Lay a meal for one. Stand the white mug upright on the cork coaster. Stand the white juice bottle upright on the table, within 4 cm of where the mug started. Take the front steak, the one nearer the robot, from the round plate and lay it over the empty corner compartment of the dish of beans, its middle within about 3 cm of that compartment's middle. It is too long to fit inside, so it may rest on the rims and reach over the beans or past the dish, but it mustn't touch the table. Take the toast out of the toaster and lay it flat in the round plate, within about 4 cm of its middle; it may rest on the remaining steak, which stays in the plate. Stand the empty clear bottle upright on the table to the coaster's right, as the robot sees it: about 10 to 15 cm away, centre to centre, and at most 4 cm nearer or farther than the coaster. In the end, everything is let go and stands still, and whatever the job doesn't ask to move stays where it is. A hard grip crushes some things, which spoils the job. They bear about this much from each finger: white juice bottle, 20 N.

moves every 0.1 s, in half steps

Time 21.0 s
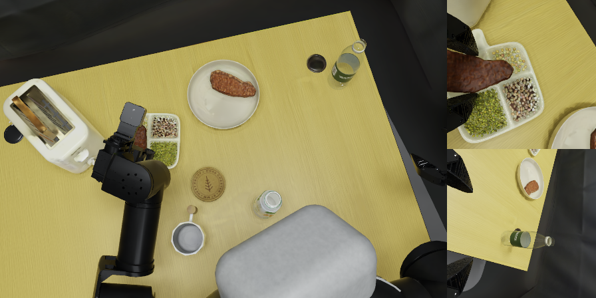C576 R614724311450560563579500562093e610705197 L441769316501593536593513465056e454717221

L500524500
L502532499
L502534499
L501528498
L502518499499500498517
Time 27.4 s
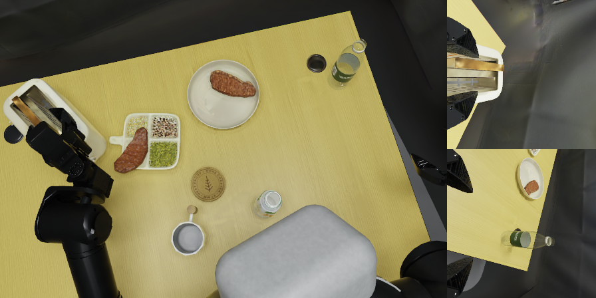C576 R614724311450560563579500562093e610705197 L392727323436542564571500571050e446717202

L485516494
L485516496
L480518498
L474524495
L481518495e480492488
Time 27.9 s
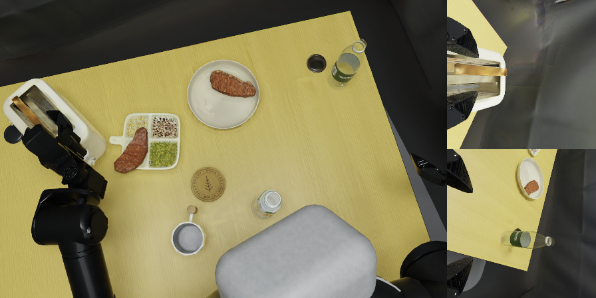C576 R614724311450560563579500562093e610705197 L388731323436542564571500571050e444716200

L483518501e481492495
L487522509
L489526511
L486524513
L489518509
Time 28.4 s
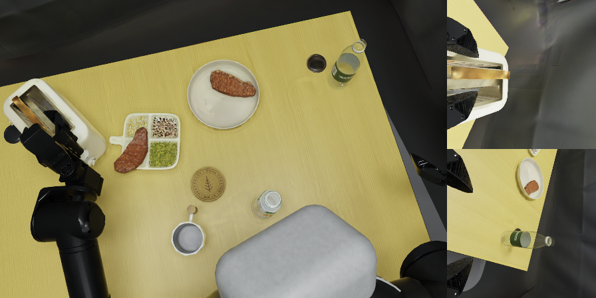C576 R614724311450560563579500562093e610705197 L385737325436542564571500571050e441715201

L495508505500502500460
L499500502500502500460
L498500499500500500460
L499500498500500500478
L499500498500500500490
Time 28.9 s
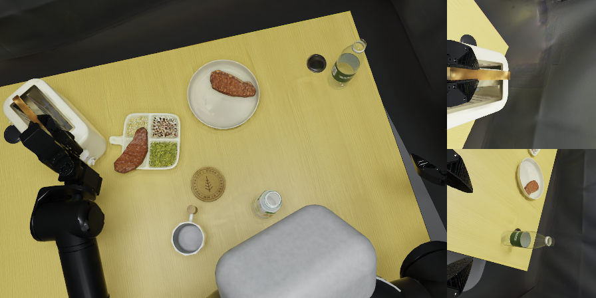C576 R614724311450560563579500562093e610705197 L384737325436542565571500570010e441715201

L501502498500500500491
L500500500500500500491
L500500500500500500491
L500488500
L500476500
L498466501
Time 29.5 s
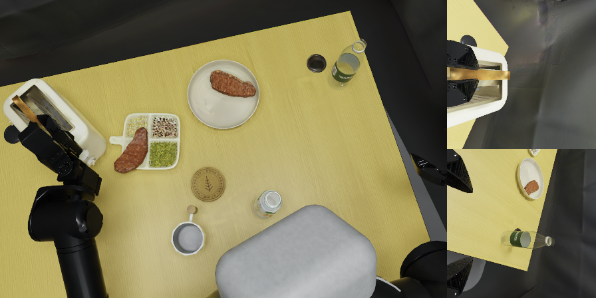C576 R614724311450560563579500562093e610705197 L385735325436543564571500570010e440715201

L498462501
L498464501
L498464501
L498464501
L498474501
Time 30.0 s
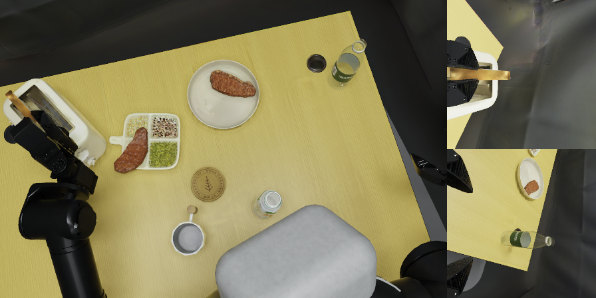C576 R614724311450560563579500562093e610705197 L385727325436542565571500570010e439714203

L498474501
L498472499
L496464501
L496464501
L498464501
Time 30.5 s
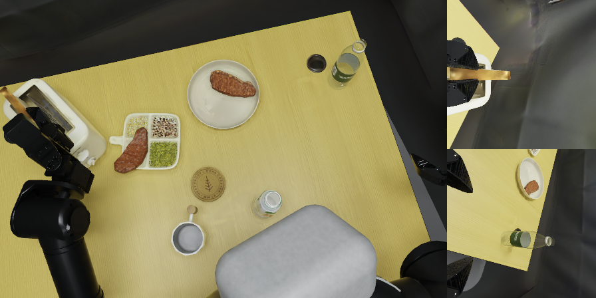C576 R614724311450560563579500562093e610705197 L385721325436543564571500570009e438714205

L498464501
L498464501
L496474501
L498472501
L498472499
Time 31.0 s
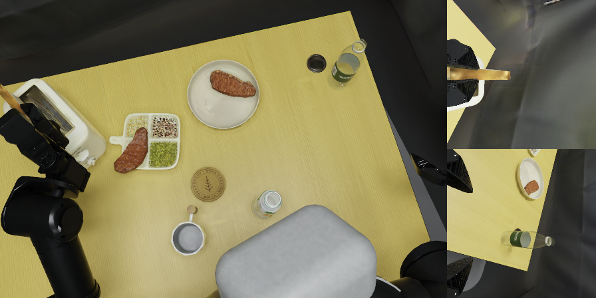C576 R614724311450560563579500562093e610705197 L385715325436543564571500570009e437713208

L498464501
L498466501
L499464502
L499464502
L498466501
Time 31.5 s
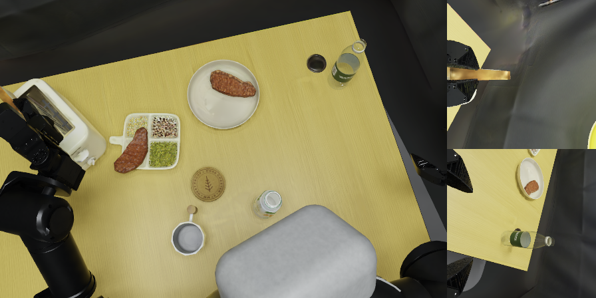C576 R614724311450560563579500562093e610705197 L385707325436542564571501570009e436712213

L498476499
L500488500
L500496500
hold
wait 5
L518512516500504494492e503500505
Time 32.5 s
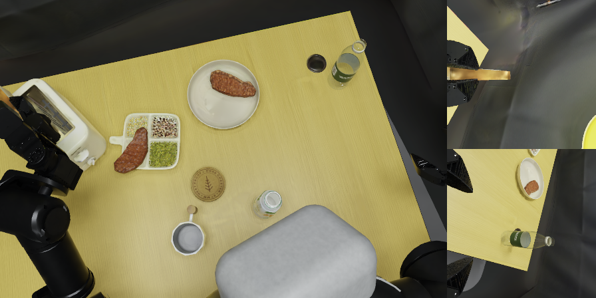C576 R614724311450560563579500562093e610705197 L385705325437542565571500570009e436712214

L571544551502520480492e508502508
L642586594505538460492e514506510
L711618613507550440492e520508512
L763628607507554423492e523508513
L788624585505550414492e527508514
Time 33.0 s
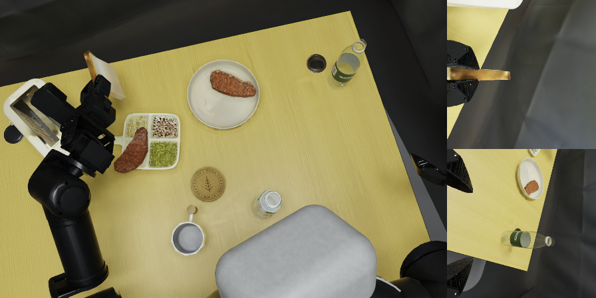C576 R614724311450560563579500562093e610705197 L432726349491554583581455538009e440713217

L785614557503542409492e529508516
L761602532496530410492e531508517
L717592513490516416492e529508514
L667584503489506428492e528506512
L619582496487498442492e523506508
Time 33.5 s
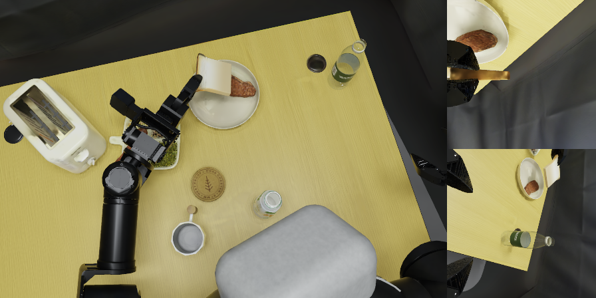C576 R614724311450560563579500562093e610705197 L488747356543540581533410527009e446715221

L577570492489494459492e517504507
L541548493491496479492e510502503
L518524497496500493492e505500504
L504506501
hold
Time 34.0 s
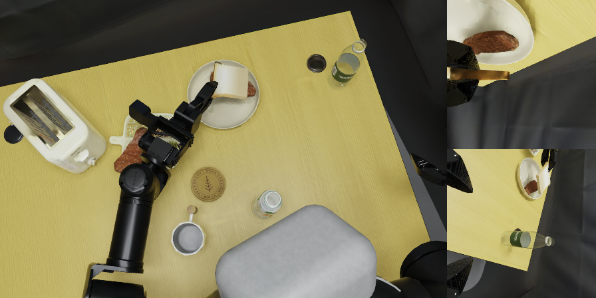C576 R614724311450560563579500562093e610705197 L496754355548537580519407532009e449715222

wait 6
L501512504
L502524509
L502530509
L504530509
L504530509
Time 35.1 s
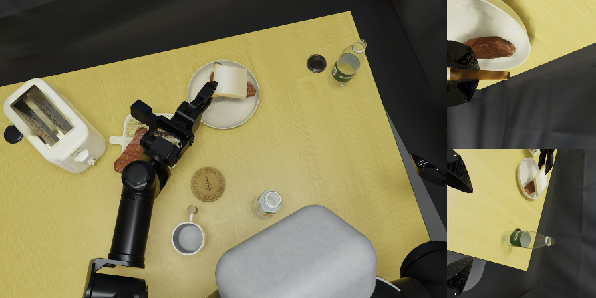C576 R614724311450560563579500562093e610705197 L495760358547537580519407532009e449714225

L504524507e489490516
L503524503e486492513
L498530499
L497524497498498501540
L499510498498498501540
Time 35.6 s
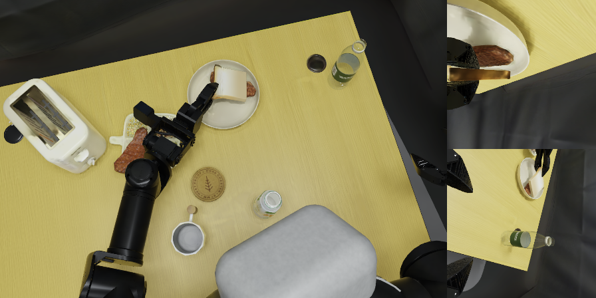C576 R614724311450560563579500562093e610705197 L496765358547537580519407532024e449713228

L502500499500500500540
L501500498500500500522
L501502498500500500510
hold
hold
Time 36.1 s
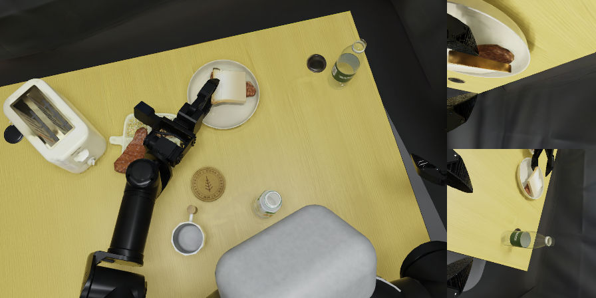C576 R614724311450560563579500562093e610705197 L496765358547537580519407532056e448713227

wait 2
L493500490
L487500480
L480502474
L480500476e472498475
L480500476e471496477
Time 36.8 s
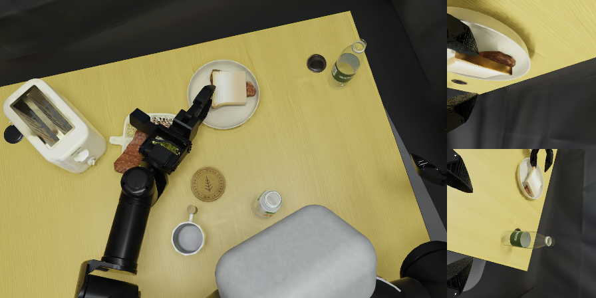C576 R614724311450560563579500562093e610705197 L493765353547537580518407532056e445714223

L488500478
L493494481499500502506
L492488485498500501506
L489480489500500500536
L488472492500500500533
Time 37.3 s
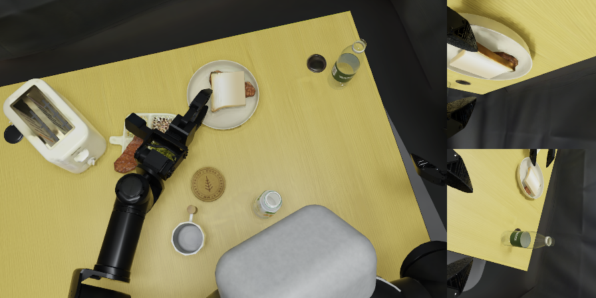C576 R614724311450560563579500562093e610705197 L491762349547538580520408533075e442714218

L490470491500500500525
L491468493502500499509
L492470492
L490470491
L490468493
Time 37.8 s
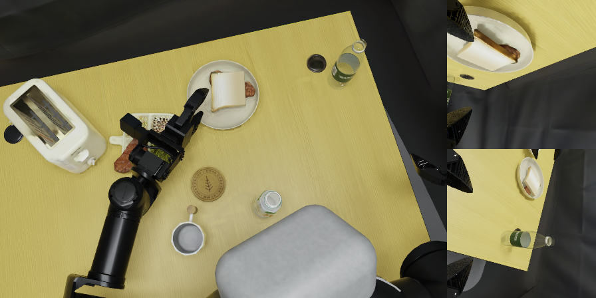C576 R614724311450560563579500562093e610705197 L490755347548537579519407532093e439713215

L491474495
L494486498
L496496499
L496498501
L496498501
L495498503
L495498503
L498498501
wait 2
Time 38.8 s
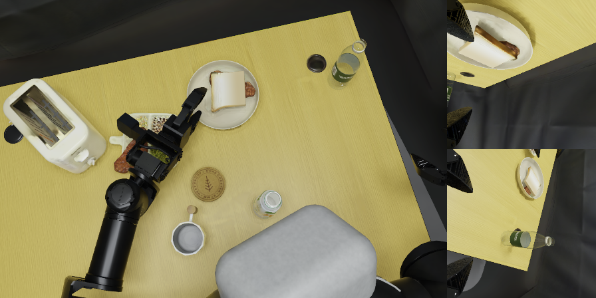C576 R614724311450560563579500562093e610705197 L489752346547537580519407532093e438713213

hold
L497498495499502504500e495498495
L489498478501506511500e484494483
L482498453505512520500e469488464
L475502425506520531500e452480447
L474502399507528541500e441468436
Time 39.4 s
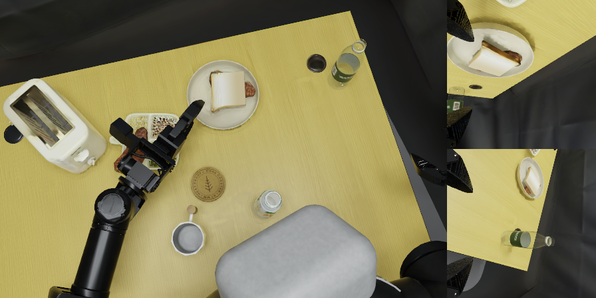C576 R614724311450560563579500562093e610705197 L485752336549543576538411526093e431709206

L475504381507536550500e433456429
L481506362505542555500e427442428
L482508348504548559500e424428431
L486510336503554563500e424416437
L487512330503558565500e430406447
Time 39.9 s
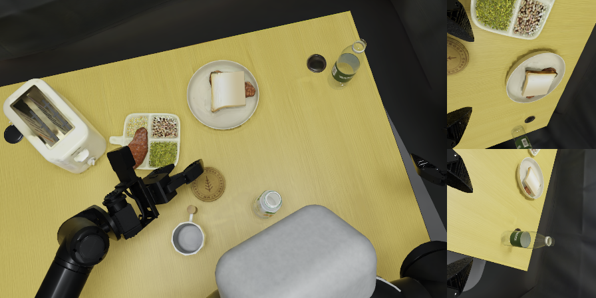C576 R614724311450560563579500562093e610705197 L480754299547566558583444496093e413693190

L489508331501560565500e436400461
L488504335500562560500e442398476
L489496347501562554500e451402488
L488492364501558548500e460408501
L489488383499552541500e468420510
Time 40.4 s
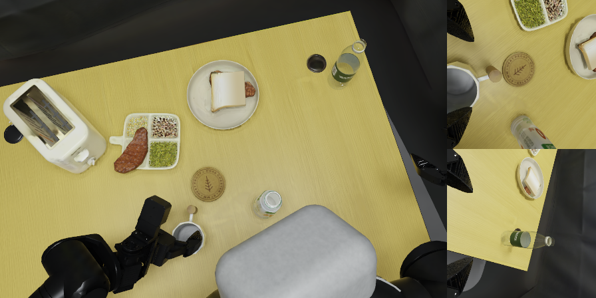C576 R614724311450560563579500562093e610705197 L476754262534586537586488450093e400670186

L491488406500544531500e477436514
L494488434502532523500e484452512
L498494456501520513500e492472508
L502498480499510504500e497488503
L500500494
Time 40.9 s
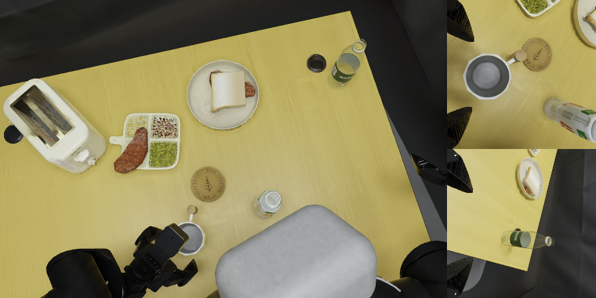C576 R614724311450560563579500562093e610705197 L475752251528590532575500434093e397661188

L499502498
L499502496
L499502496
hold
hold
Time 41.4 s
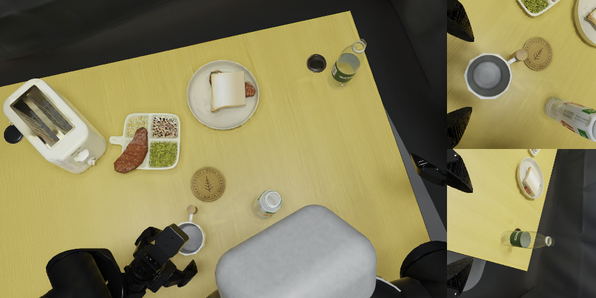C576 R614724311450560563579500562093e610705197 L475752250528591531575500433093e397661188

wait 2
L505512504500496500500
L510522507500492500500
L517522507501492498500
L514522508
L510524507
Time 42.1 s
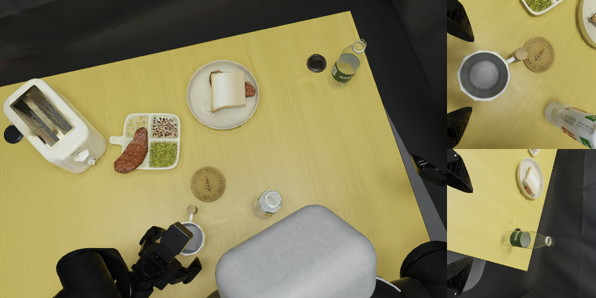C576 R614724311450560563579500562093e610705197 L476757252527591533577500436093e402673185

L510526509
L510528509
L512528510
L509518505
L509518505
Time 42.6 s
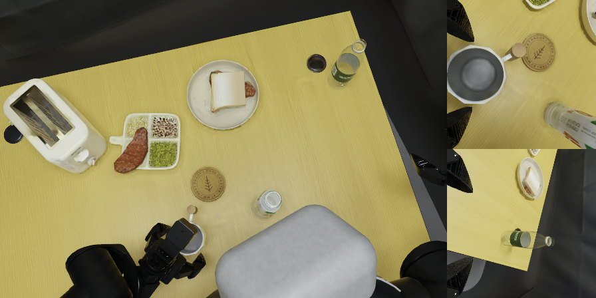C576 R614724311450560563579500562093e610705197 L478763254527591533577500437093e405681185

L508524508
L510528507
L510526507
L510526507
L509518505
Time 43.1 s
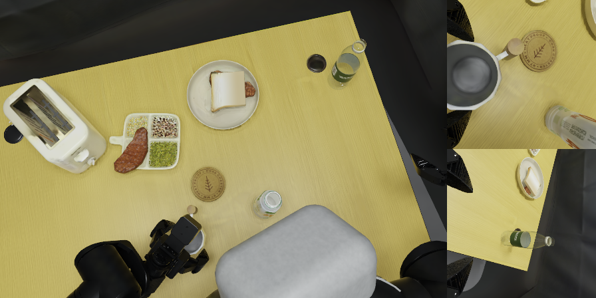C576 R614724311450560563579500562093e610705197 L480769256527590533577500437093e408686185

L506508502500500500494
L502502501500500500494e496498507
L500502500500500500489e496496507
L498502499500502500489
L500500500500500500489
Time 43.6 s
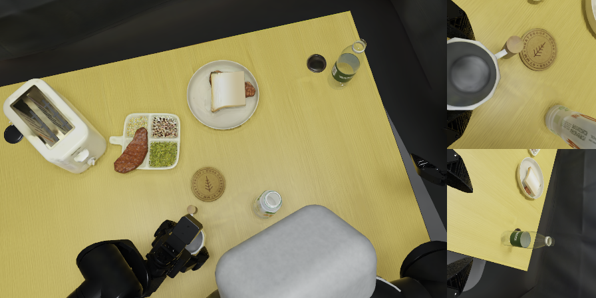C576 R614724311450560563579500562093e610705197 L480770256527590533577500436082e408686186

L501500498500500500489
L500500500500500500489
L500500500500500500494
L500500500500500500494
L500488500500500500494
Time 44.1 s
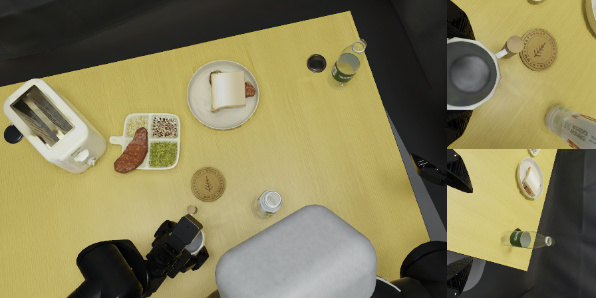C576 R614724311450560563579500562093e610705197 L480770256527591533577500436081e408686186

L500476500500500500504
L499466504
L498466506
L498468506
L498468506
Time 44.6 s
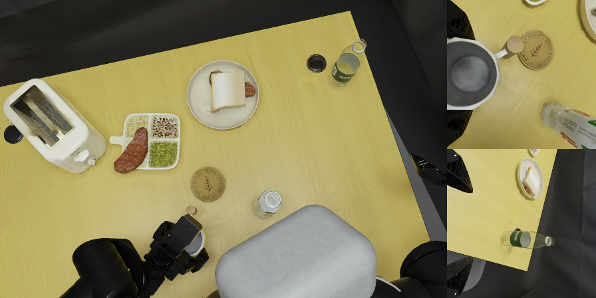C576 R614724311450560563579500562093e610705197 L481763255527591532577499436081e407685187

L498466508e487486517
L500472508e486484519
L498484506
L502494501
hold
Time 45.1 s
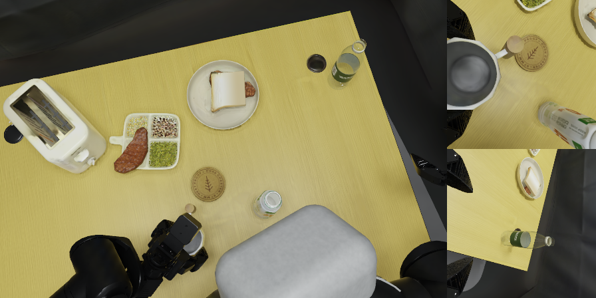C576 R614724311450560563579500562093e610705197 L480759256527591533577500437081e406683189

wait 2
L502500507e503504505
L505504520e504514516
L508510540501502496500e510524530
L515512556500504494500e512530545
L518512569499504496500e516534563
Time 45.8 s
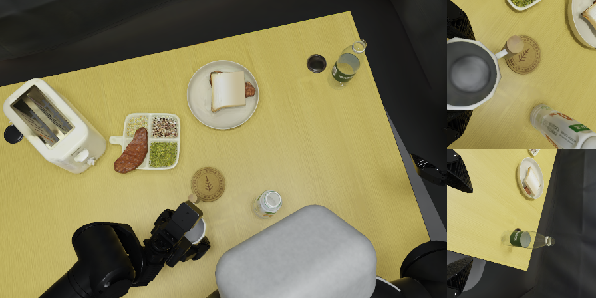C576 R614724311450560563579500562093e610705197 L482761264530590532576498435081e407687196

L525510580501506496500e519534580
L530506587501510498500e521526589
L530502587502512501500e521518597
L528494587501514502500e521506597
L521494574501514504500e518496590
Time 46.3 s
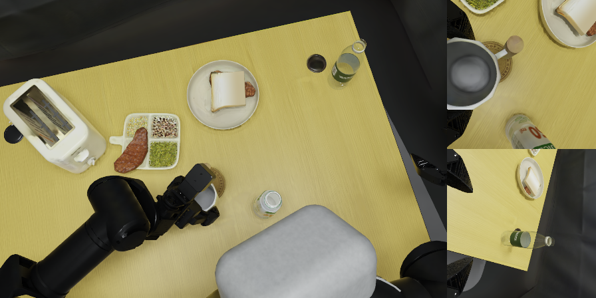C576 R614724311450560563579500562093e610705197 L489762284533590529569497428081e412692217

L514490568503512505500e515488579
L509492550502510507500e514488560
L506496531501506504500e510492540
L504498514e505496518
L501500504
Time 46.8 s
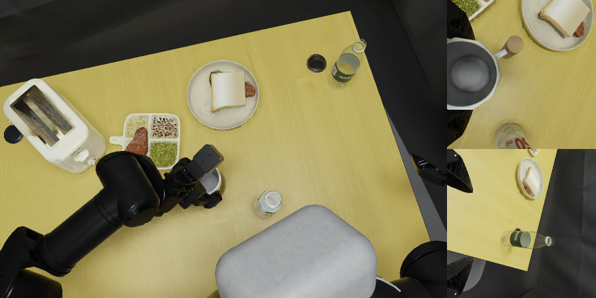C576 R614724311450560563579500562093e610705197 L491761292532591527565500424081e414690228

hold
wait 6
L500508494
L500516484
L501522473
L500516477e488486497
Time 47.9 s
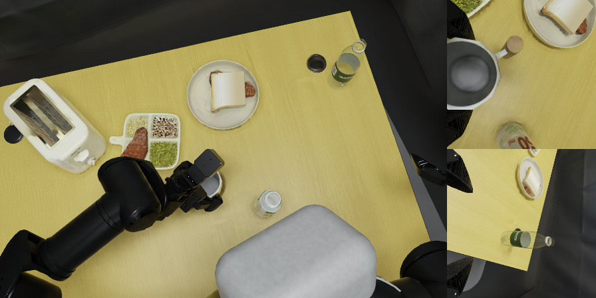C576 R614724311450560563579500562093e610705197 L492763290533590528565500424081e414690226

L500516484e487484501
L496518486
L497524489
L498526491
L500518494498500499514
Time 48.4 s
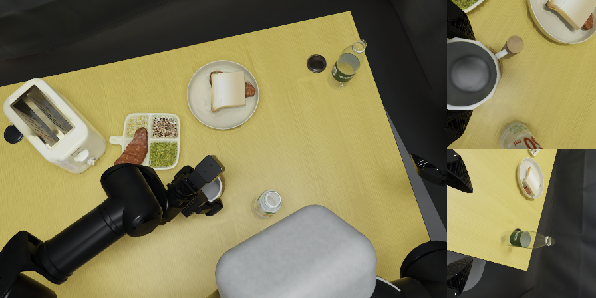C576 R614724311450560563579500562093e610705197 L492767288532590528565500424081e412689226

L500508494498500499512
L499502498499500502510
L497502497499500502505
L499502496
hold
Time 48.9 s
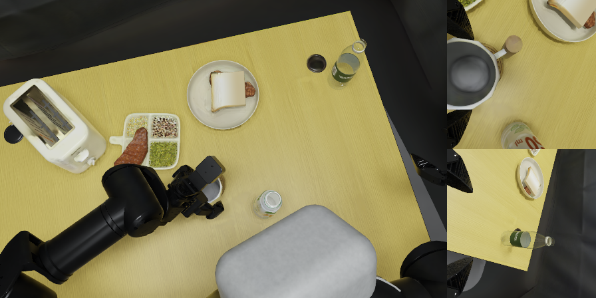C576 R614724311450560563579500562093e610705197 L492768288532591528565500424092e413689226

hold
hold
L495490496
L491480493
L489472495
L489470495e482474499
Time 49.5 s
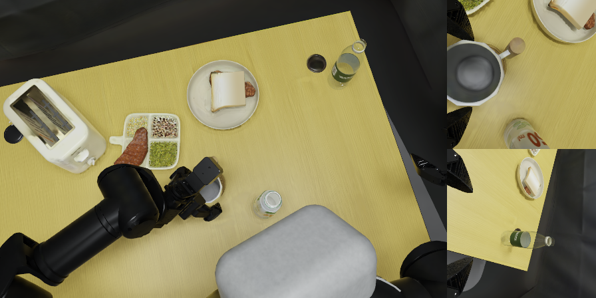C576 R614724311450560563579500562093e610705197 L490764286532591527565500424092e411687225

L489468495e481472501
L488472497
L489474495
L489472495
L489470495
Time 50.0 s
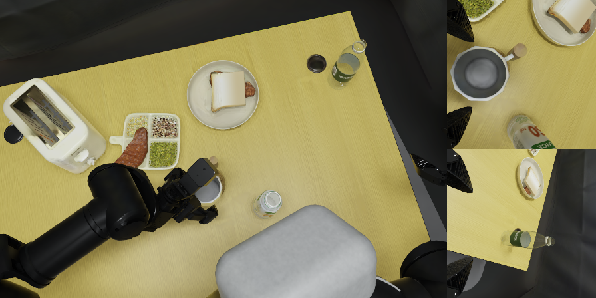C576 R614724311450560563579500562093e610705197 L488758284532591527565500424092e408682224

L489470495
L489470495e484472498
L488472497e484470500
L492484498
L498494499
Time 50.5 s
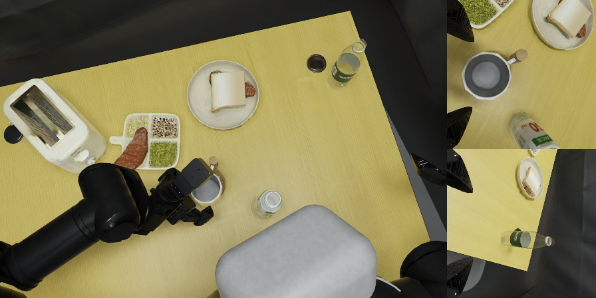C576 R614724311450560563579500562093e610705197 L486752283532591528565500424092e405678224

hold
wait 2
L504498501e501502498
L512492508504502495500e502506499
L527482516507504491500e505514495
L537472523510502488500e510522494
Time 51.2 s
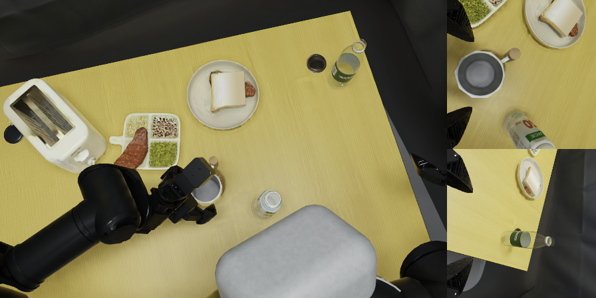C576 R614724311450560563579500562093e610705197 L489750285536589530564500423092e406680223

L545462531511502484500e514530494
L546454538514502481500e518536488
L544444543516502480500e521542485
L538438544517500478500e524546480
L528432549519494478500e526548474
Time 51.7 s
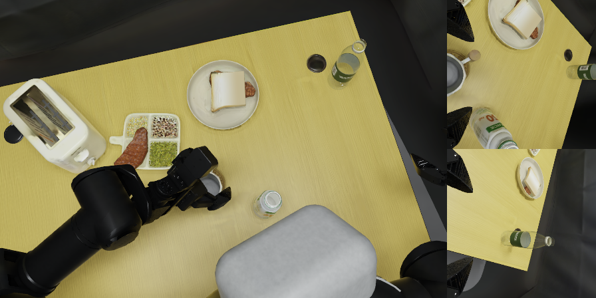C576 R614724311450560563579500562093e610705197 L499737295550577540563499422092e410689219

L511432551519490478500e530548467
L492432550517488478500e532550459
L468436547516484482500e534548453
L446442545515478483500e535546448
L425450537513474485500e536542439
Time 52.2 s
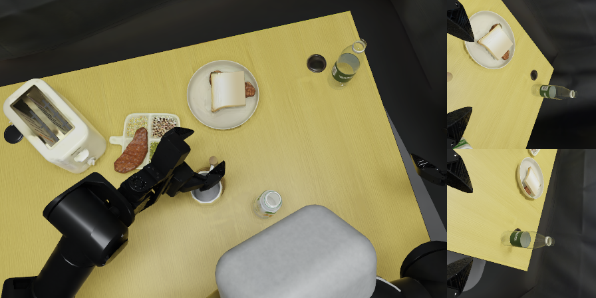C576 R614724311450560563579500562093e610705197 L493721307555561557572499431092e418700208

L404462525510472488500e537536434
L386474514508468492500e536532429
L375486500505466495500e538526425
L371496487501468496500e536518429
L370502474498468499500e534512431
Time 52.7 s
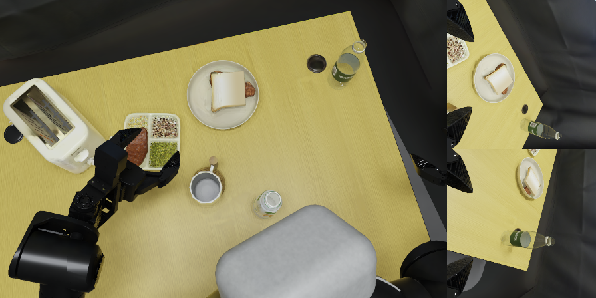C576 R614724311450560563579500562093e610705197 L464716308541555573587499452092e427707192

L375510465498468501500e531508434
L387510458497472503500e530504438
L400512455495476503500e527500447
L418510458495480503500e521498456
L439508466497484503500e515498467
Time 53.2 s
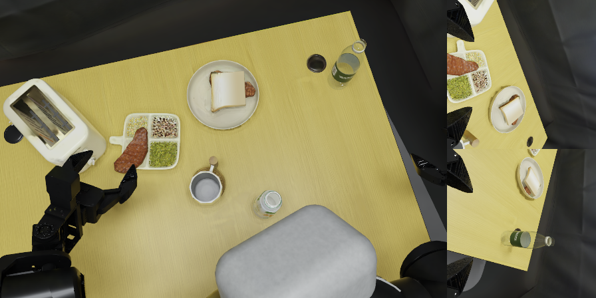C576 R614724311450560563579500562093e610705197 L440718299524558578595500470092e433707179

L465506478498490501500e510498480
L486504490e505500491
L495502496
hold
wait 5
R489504501500496500500e500500500
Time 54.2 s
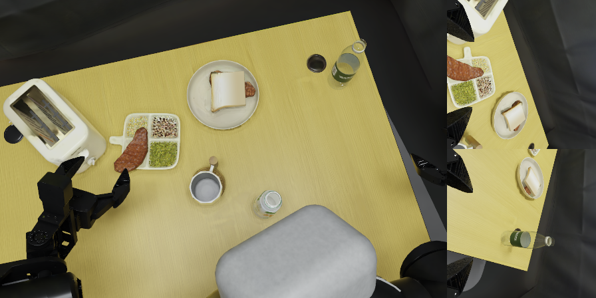C576 R614724311450560563579500562093e610705197 L437719297522559578596500473092e434707177

R463516500501486502500e502498499
R424534497501470504500e502498499
R389550488500458506500e505496497
R360558473504450509500e504496495
R341562451504444516500e502494492
